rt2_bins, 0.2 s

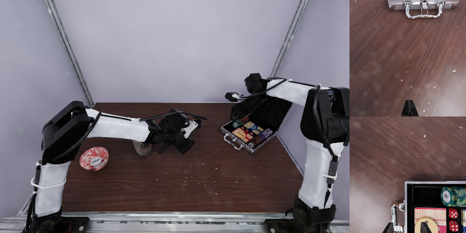R 457 -286 130, 30 32 -90, 60 -80 -8, 32. L 304 -63 104, 39 -61 -69, -84 -54 0, 0. Camera -178 6 652, 77 1 -63, 1 -100 0

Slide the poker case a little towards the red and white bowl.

0 134 140 107 122 132 135 170 128 128 128 129 129 128 255
